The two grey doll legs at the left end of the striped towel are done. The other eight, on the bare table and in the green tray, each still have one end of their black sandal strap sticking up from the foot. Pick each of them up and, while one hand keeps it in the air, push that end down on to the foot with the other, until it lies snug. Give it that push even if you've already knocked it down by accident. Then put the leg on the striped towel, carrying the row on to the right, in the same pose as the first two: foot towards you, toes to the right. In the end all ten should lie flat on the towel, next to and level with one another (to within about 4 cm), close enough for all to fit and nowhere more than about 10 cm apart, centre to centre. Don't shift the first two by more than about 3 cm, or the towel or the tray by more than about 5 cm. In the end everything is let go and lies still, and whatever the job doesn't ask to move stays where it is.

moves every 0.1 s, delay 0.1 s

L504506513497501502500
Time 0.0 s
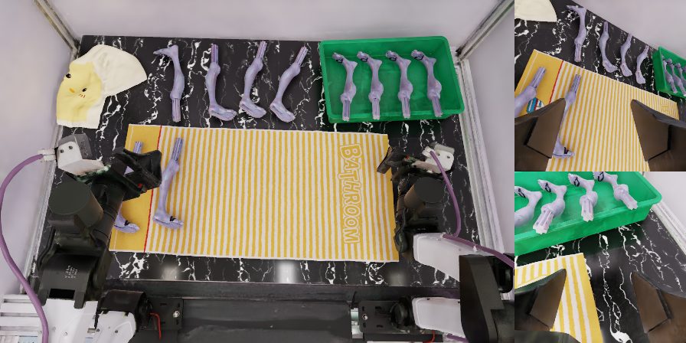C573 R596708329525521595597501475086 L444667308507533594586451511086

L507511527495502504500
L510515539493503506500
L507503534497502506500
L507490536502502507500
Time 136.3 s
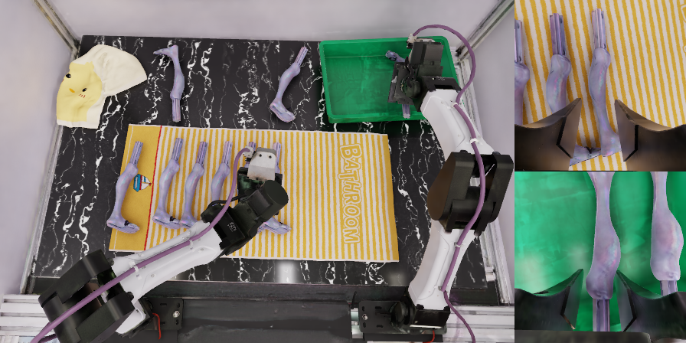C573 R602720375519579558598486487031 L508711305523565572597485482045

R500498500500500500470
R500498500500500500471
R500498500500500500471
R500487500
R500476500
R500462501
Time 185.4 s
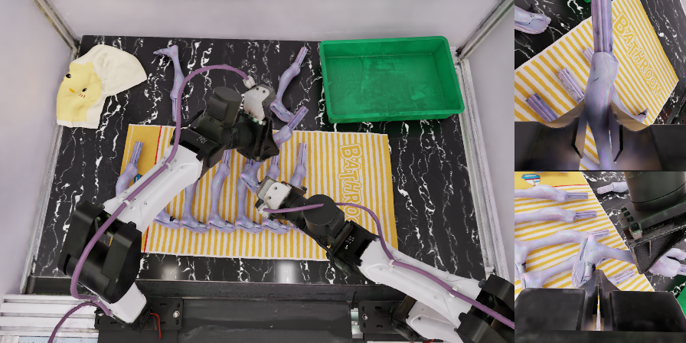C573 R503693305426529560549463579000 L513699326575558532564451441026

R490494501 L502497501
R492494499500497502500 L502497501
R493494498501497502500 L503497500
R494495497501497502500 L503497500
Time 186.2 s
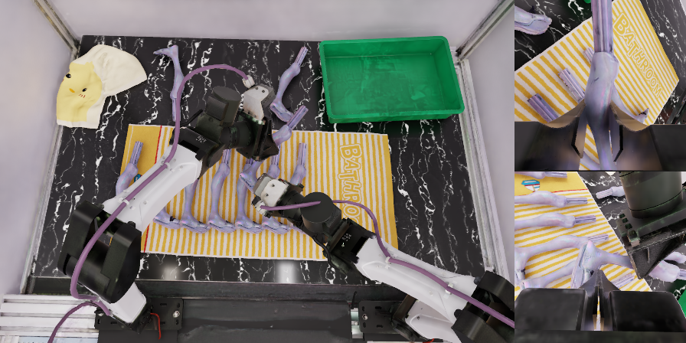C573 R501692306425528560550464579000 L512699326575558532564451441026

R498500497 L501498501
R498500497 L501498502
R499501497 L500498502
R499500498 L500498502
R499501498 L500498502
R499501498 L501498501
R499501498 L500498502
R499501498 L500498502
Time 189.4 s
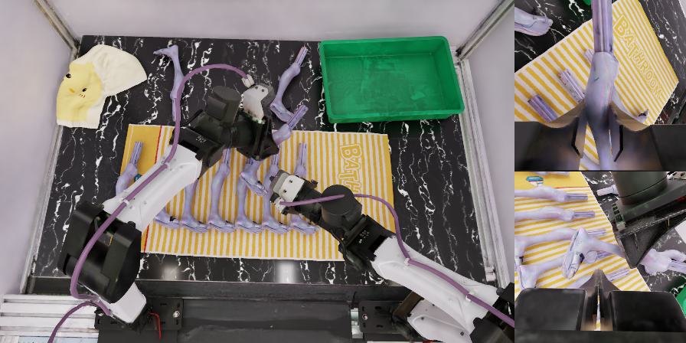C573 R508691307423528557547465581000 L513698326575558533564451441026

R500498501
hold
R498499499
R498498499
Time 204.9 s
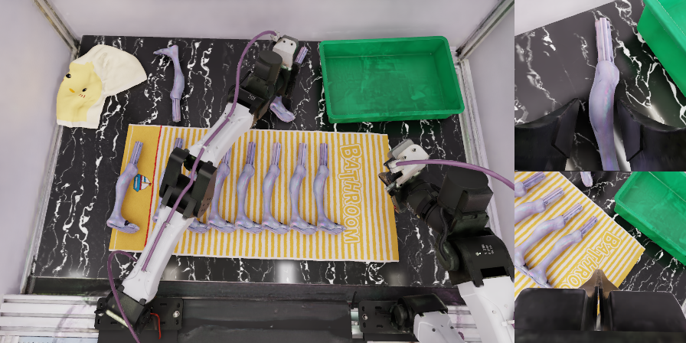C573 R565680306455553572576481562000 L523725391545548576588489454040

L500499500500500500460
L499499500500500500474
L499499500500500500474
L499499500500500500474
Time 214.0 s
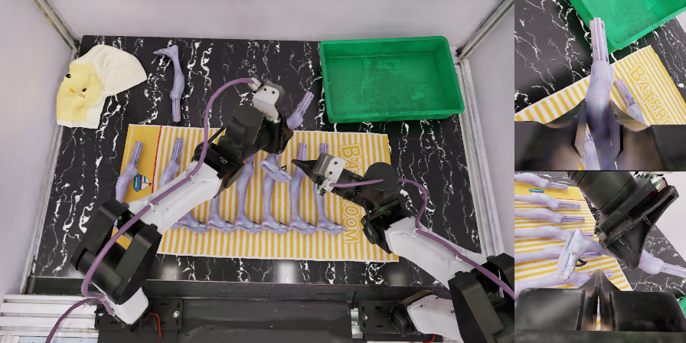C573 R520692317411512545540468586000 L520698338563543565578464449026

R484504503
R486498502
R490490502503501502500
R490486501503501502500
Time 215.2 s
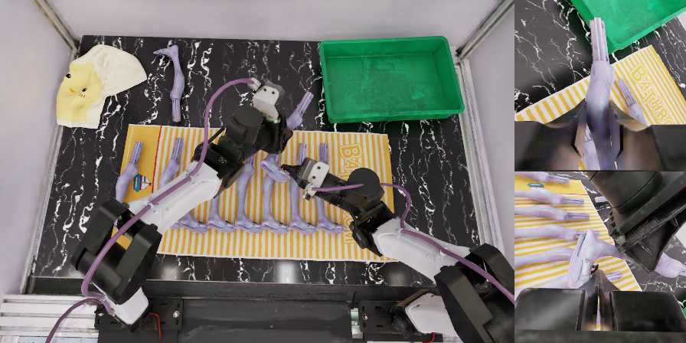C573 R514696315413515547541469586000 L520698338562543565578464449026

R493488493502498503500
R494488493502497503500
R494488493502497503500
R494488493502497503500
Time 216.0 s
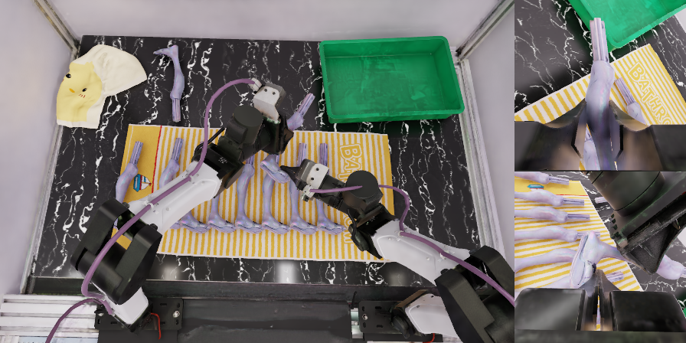C573 R514696314414515548542469585000 L521698337564543564577463448026

R495491496502497502500 L499499502
R495492497502497502500 L499499503
R495493497502497502500 L499499503
R495493497502497502500 L499499503
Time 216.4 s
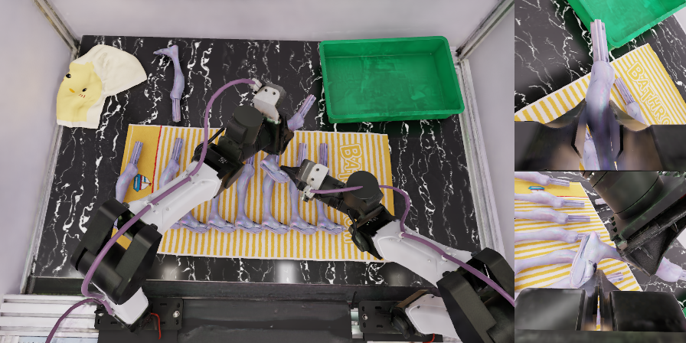C573 R514695314413515548542469585000 L521698337564543564577463448026

R496494498502497502500 L499499503
R496494498502497501500 L498499503
R501493503502497501500 L498499503
R506493507502497501500 L498499503
R509493511502497502500 L499499503
R510493513502497501500 L498499503
R512495513 L497499504
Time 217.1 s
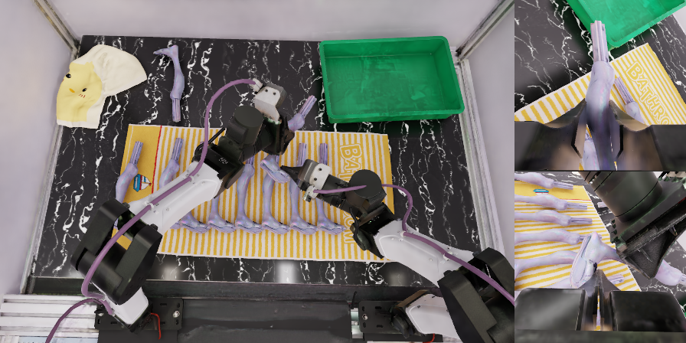C573 R514694313411512543538469587000 L521698337564543564577463448026

R514498514 L498500503
R516500515501504499500 L499500502
R518502516501505499500
R520504517500506498500
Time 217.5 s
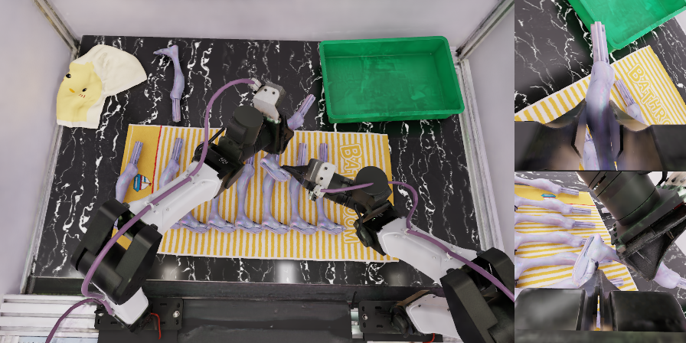C573 R515692313409511539535469589000 L521698338563543565578463449026

R521505517500507498500
R519506516500508498500
R518508517499509497500
R517510517499509497500
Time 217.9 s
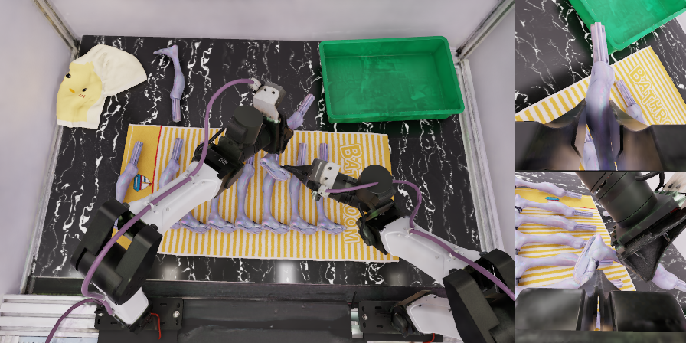C573 R515690313407508537533468589000 L521698338563543565578464449026

R518512517498510496500
R518516517497510496500
R518518518496511495500
R517519517495510495500
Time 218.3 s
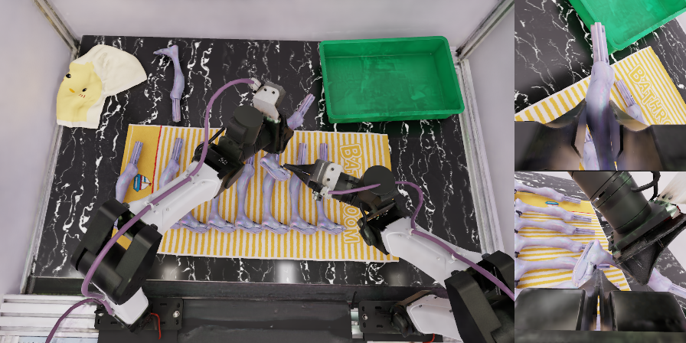C573 R516688313408506538533466588000 L521697338563542565578464449026

R513519513495508495500
R509517509495506496500 L500502499
R505514505496504497500 L500503499
R502510502497502498500 L500502499
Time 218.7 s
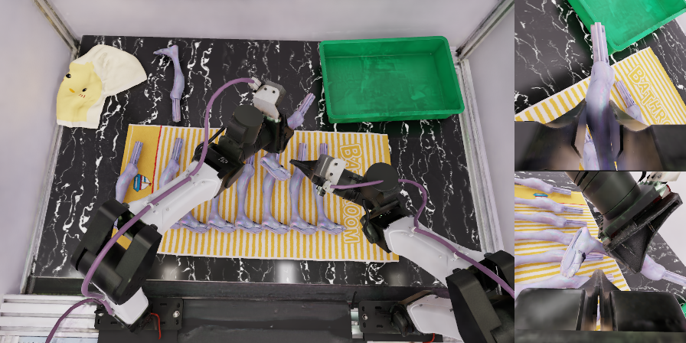C573 R519692316410511543538468587000 L521697338563543565578464449026

R501506501
hold
hold
R499498499
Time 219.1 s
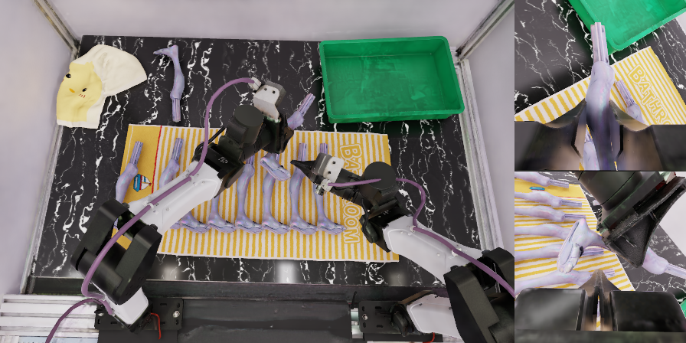C573 R520694317411513544539469587000 L521697338563543565578464449026

R499498499
R499498499
R499498499
R499498499
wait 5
R514496496500502500500 L501502499
R528492492499504499500 L502502498
R540490488498505499500 L502502498
R544489486495507497500 L509505494499497503490
R543494486492508496500 L516507489498495504490
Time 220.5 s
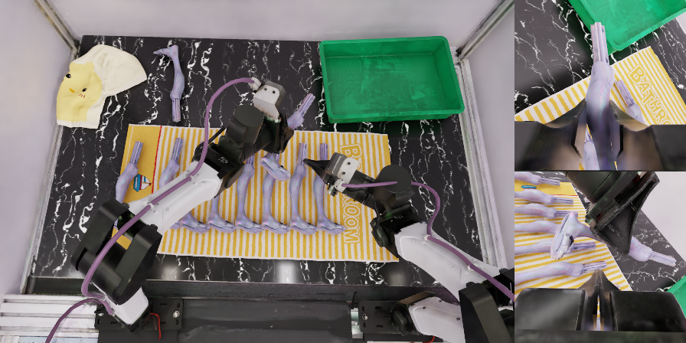C573 R530688316415511551546468583000 L521698338563543565578464449026

R538503487488508495500 L520508487498494505490
R539510487485509494500 L526509484498491507490
R539514488483510494500 L526509485498487508490
R540512489483511494500 L528511484498483510490
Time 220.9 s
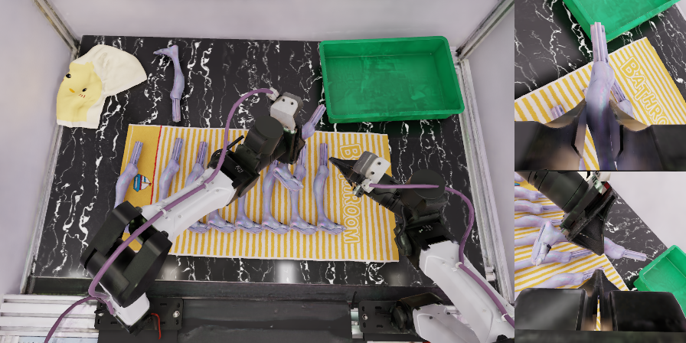C573 R543685315422517560555471579000 L530700331559548565581469450026

R539506490485512495500 L529512482500482511490
R538500492486512495500 L526513482502481512490
R538496493487512495500 L523514484503480513490
R528498495489509496500 L510510492503482510490
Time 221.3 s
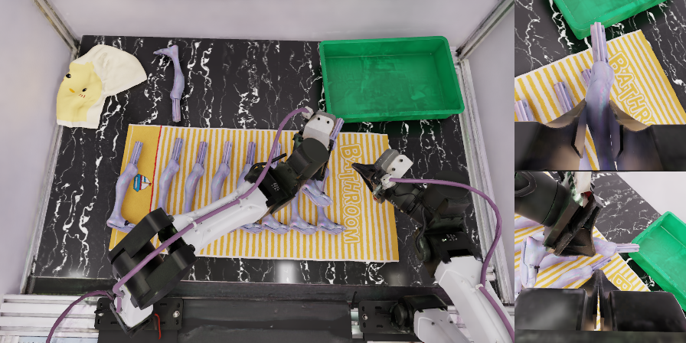C573 R556684313432527568564478573000 L544704322548552570587478456026

R529499494489509497500 L510509493505481509490
R530499493488509497500 L511508491507481510490
R538494494488512497500 L519508488509481511490
R528491494491508498500 L513507489507484509490
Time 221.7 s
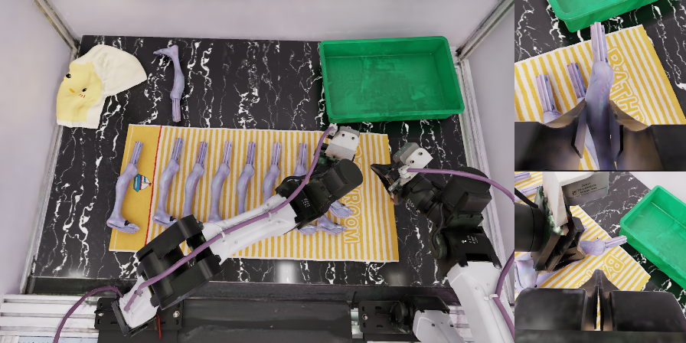C573 R566684313441536572572484567000 L553707319536552577593488464026

R523492493492507499500 L511512485508486509490
R520496491491506499500 L505515489509485509490
R520495492492506499500 L504515495510485508490
R514494494495504499500 L500519497508486506490
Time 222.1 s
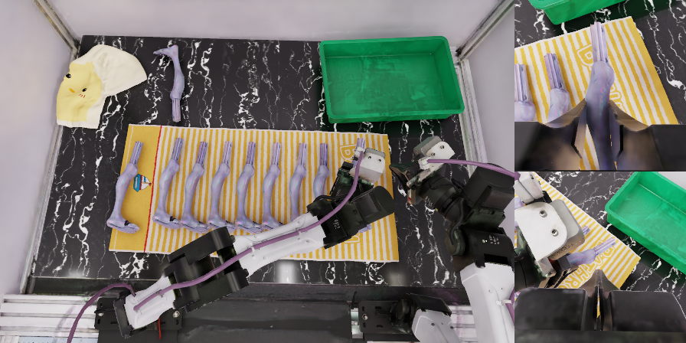C573 R574682312448541575578488561000 L561712312528549582595497469026

R507496495496501500500 L494518498507489505490
R503498496497500500500 L492514500506490503490
R502496497 L493509503506491502490
R501495498 L493504504505491500490
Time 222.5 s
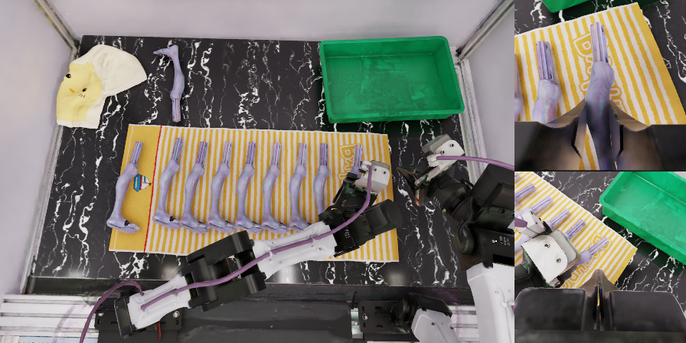C573 R577682311450544575580489559000 L561719310523549584596503472026

R500495499 L495502504505492499490
R500495499 L496501503505493498490
R499494499 L496501504505494498490
R499494499 L496503504504494498490
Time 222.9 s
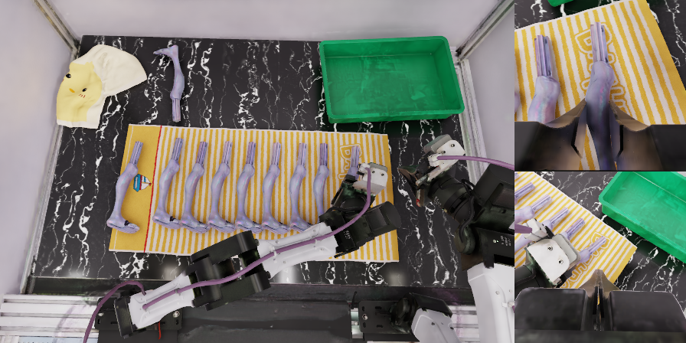C573 R577682310450544575580490559000 L562721310521548585596503474026

R498495500 L494506503504494499490
R498498499 L493506502504494500490
R498500499 L492505502504494500490
L492503502503494500490
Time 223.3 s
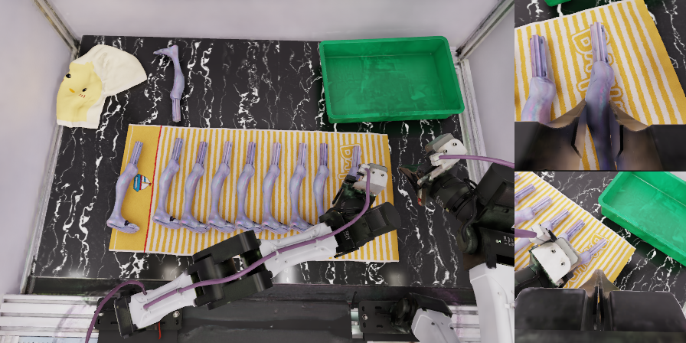C573 R577680310450544574579489560000 L562723311522547585596502474026

L491502502503494500490
L491502501503494501490
L490502501503494501490
L491503501503495501490
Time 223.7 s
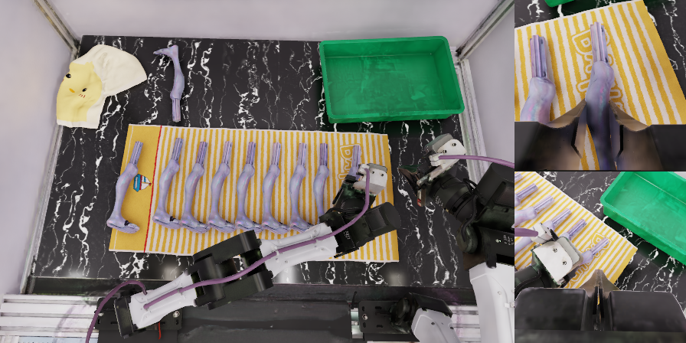C573 R577681310449544574579490561000 L562722311521546586597502476026

L492503500502496501490
L494504500501498501490
L495504500
L498502500
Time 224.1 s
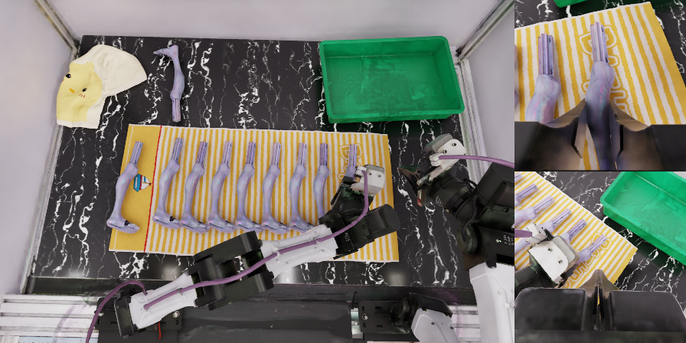C573 R577681310449544574579490561000 L560723311518545588598503479026

hold
hold
hold
L500500500500500501520
L500500500500500501520
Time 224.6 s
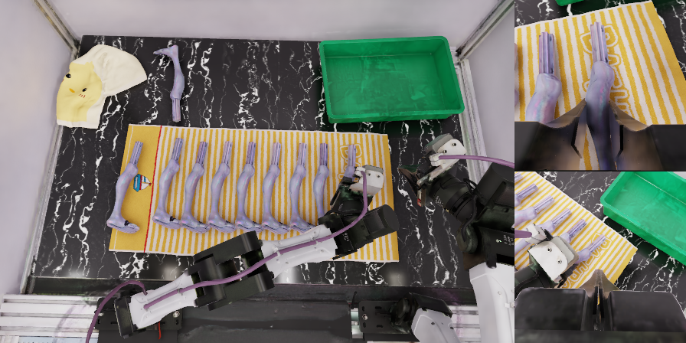C573 R577681310449544574579490561000 L560723311518545588598502479026

L500500500500500501519
hold
hold
hold
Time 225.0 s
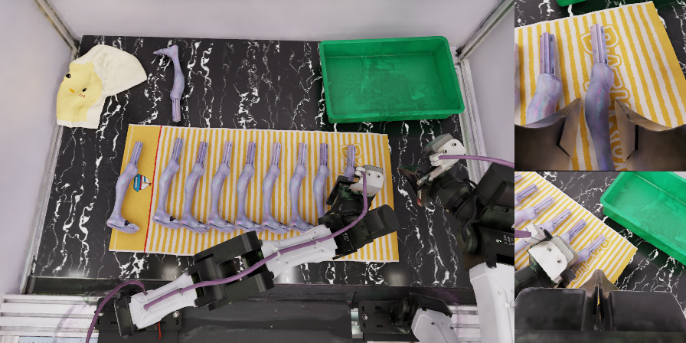C573 R577681310449544574579490561000 L560723311517544588598503479045

hold
L496482492
L492464485
L479454488499499500500
L468443494499497498500
L458447506499495496500
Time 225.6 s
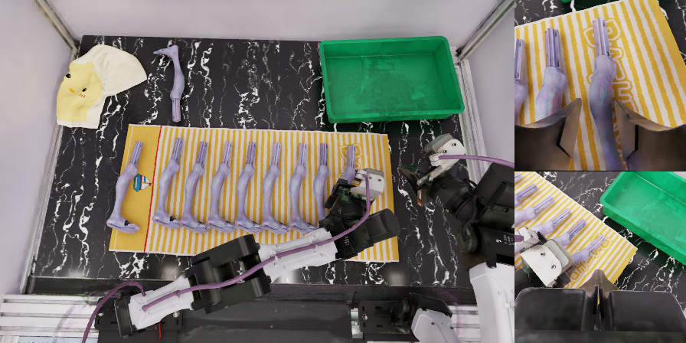C573 R577681310449544574579490560000 L557718307517546587597506478045

L454459514498494496500
L448476521497494497500
L460489518497495499500
L463491516497497498500
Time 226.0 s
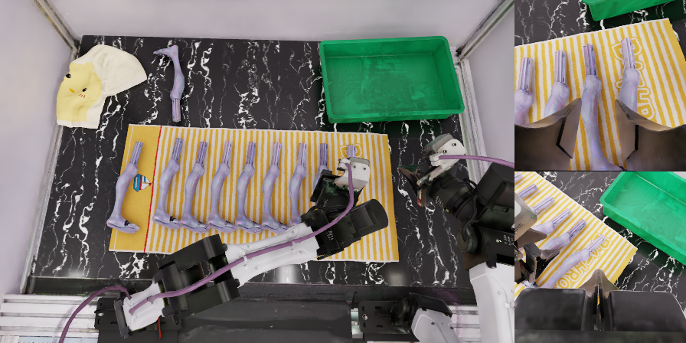C573 R577681310449544574579490560000 L543709312511547588599506485045

L468487513497498496500
L461484514497499495500
L471480515498499494500
L470480516499499493500
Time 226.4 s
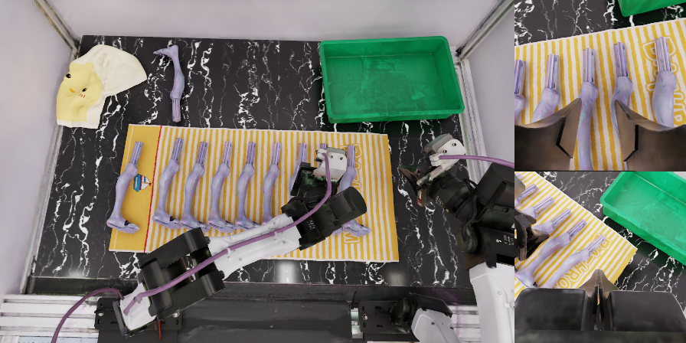C573 R577681310449544574579490560000 L532709316506549587599506490045

L471483515499500494500
L462488514497500496500
L471487513498500496500
L471485514499500495500
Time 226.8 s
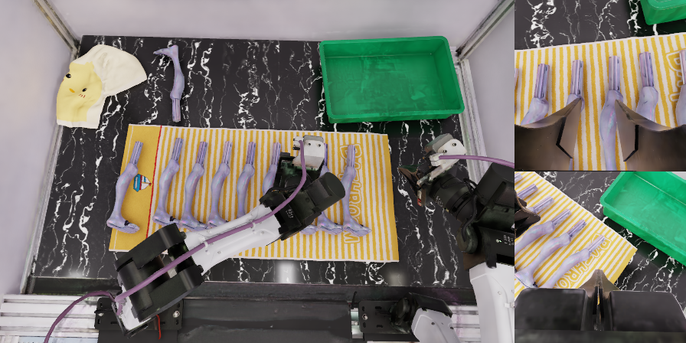C573 R577680310449544574579490560000 L521707321503551586600504494045

L470486513499500495500
L462489514498500495500
L470488513499500496500
L470487514499501495505
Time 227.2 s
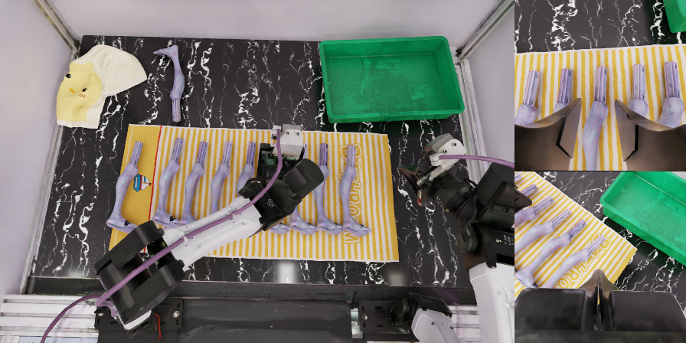C573 R577680310449544574579490560000 L510706325500552585600503498045

L471488513499501495505
L464490514499501495500
L470489512500501496500
L471488513500501495500
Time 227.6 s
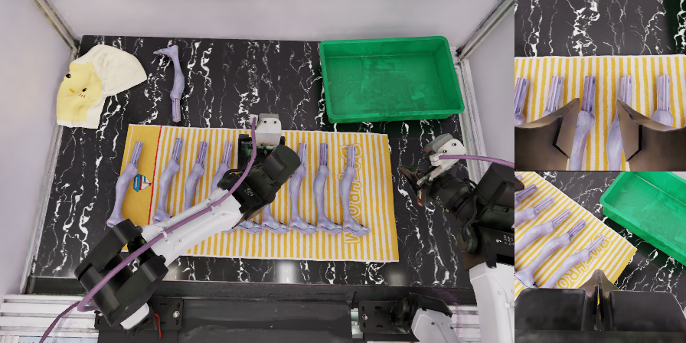C573 R577680310449544574579490560000 L500706329497554584600502502050

L472488512501502495500
L465488515500501495500
L471489512501501496500
L473487513501502496500
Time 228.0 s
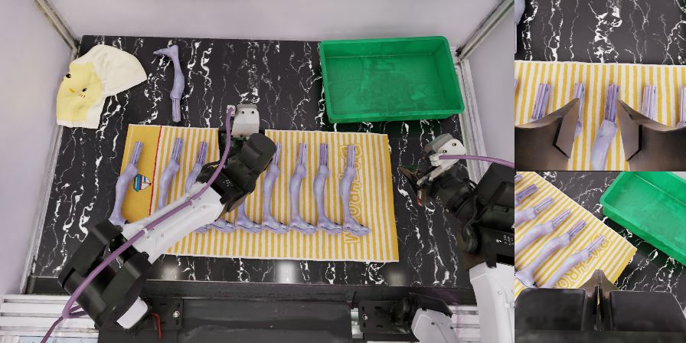C573 R577680310449544574579490560000 L491705333496555584600501505050

L473488513502503496500
L465488515501502495500
L471488513502501496500
L473486513503502496500
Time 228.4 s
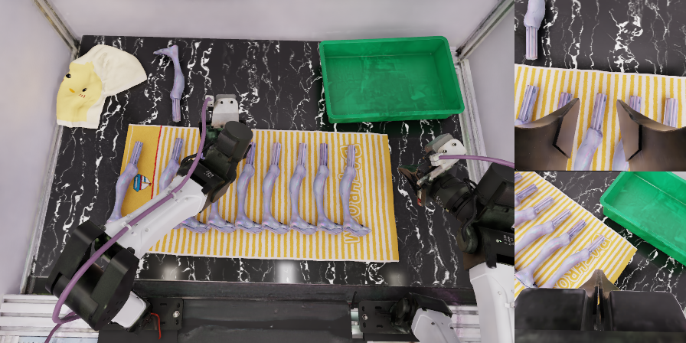C573 R577680310449544574579490560000 L478704338492556583600499510050

L475485513503504496500
L467485516503503496500
L471485514503502496500
L472484513504503497500
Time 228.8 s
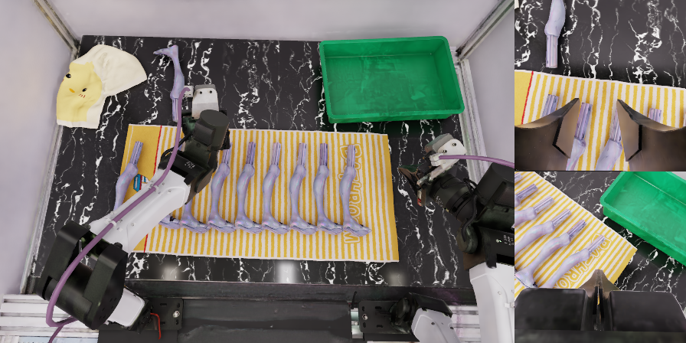C573 R577680310449544574579490560000 L468703343491556583599498513050

L475483513504504497500
L468482516505504497500
L473482513505503497500
L476482514506504497500
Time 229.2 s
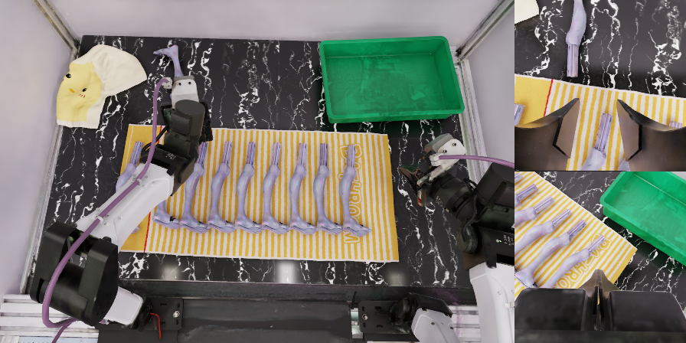C573 R577680310449544574579490560000 L457702347489556582599498515050

L483482513506505497500
L483482514507505497500
L480483514507503498500
L489483512506504498500
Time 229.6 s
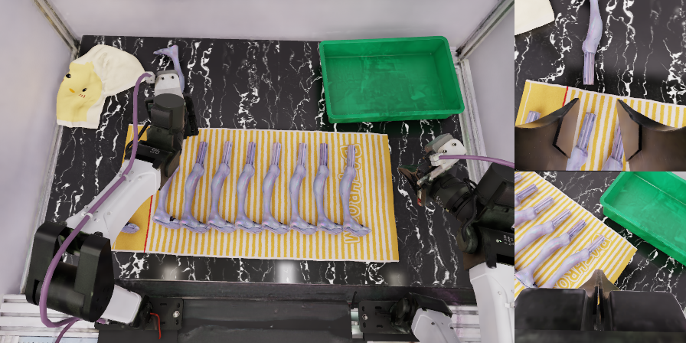C573 R577680310449544574579490560000 L451702349488555583599497516050

L495487512506505498500
L498491512505505498500
L497492513506504498500
L496495513505504498500
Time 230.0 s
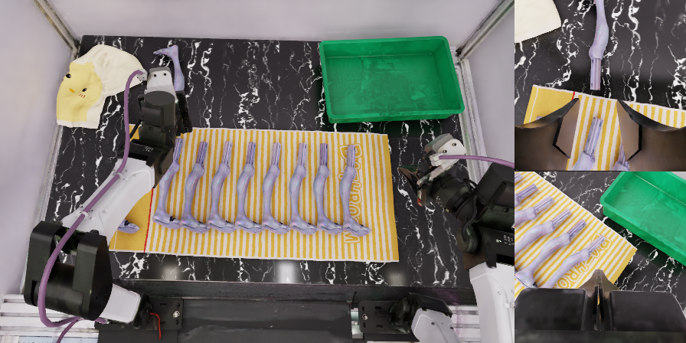C573 R577680310449544574579490560000 L449701350489554583599497515050

L496498513505504498500
L496499513504504498500
L497499512504504498500
L498497510504504499500
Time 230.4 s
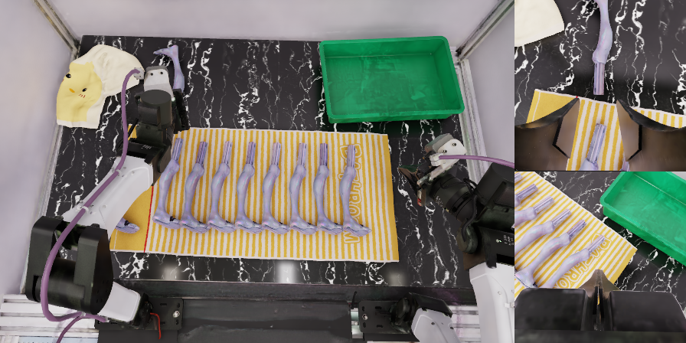C573 R577680310449544574579490560000 L447703352489553584599497516050

L500495509504504499500
L501493508504504498500
L501493507504504498500
L501494507503504498500
